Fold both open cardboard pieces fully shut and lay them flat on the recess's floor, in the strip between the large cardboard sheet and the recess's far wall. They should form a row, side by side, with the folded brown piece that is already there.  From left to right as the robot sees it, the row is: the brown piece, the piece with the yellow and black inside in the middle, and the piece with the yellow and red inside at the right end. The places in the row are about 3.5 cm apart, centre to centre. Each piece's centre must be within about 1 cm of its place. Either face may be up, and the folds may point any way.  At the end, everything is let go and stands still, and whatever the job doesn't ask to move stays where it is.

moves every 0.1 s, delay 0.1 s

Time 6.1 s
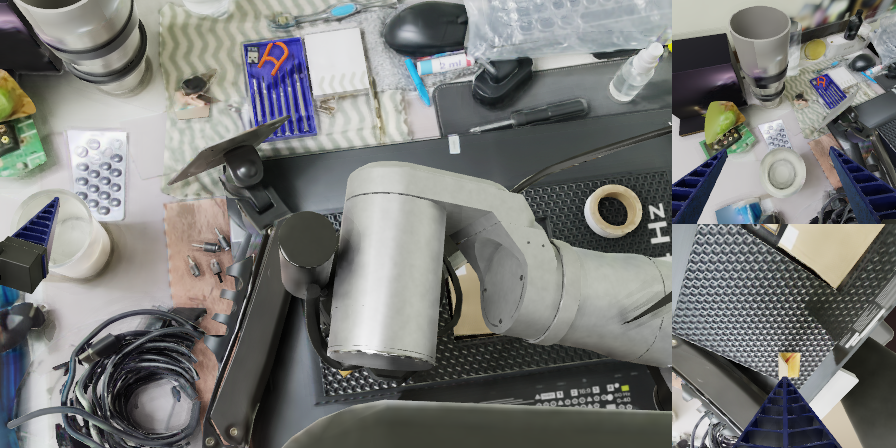C577 R506701269500600499563500423000e572641260 L431671299524562575596497471103e408640184

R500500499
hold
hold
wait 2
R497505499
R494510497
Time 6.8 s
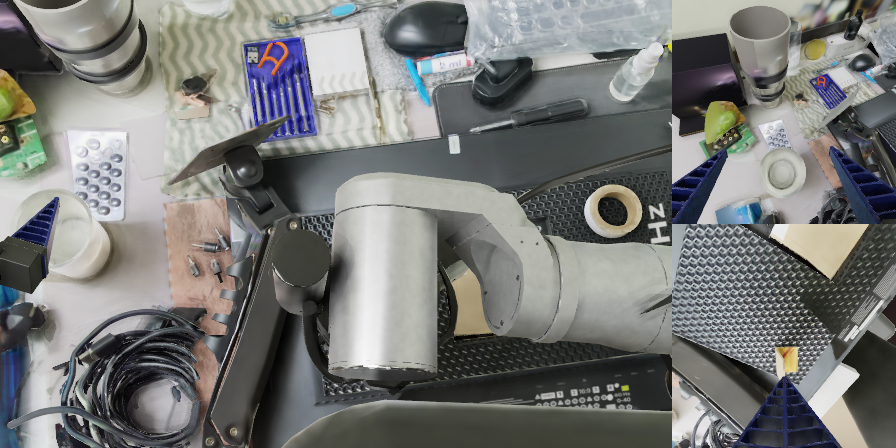C577 R506702268500600500561500421000e572638263 L431671299524562575596497471103e408640184

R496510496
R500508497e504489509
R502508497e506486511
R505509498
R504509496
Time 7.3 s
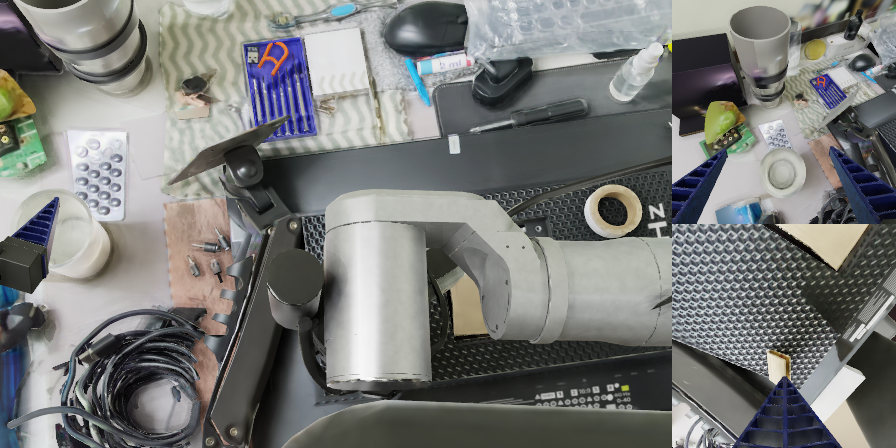C577 R505706266500600500561500421000e572636265 L431671299524562575596497471103e408640184

R503509497
R502508497e504496502
R502507499e503494504
R502505501
R501504500
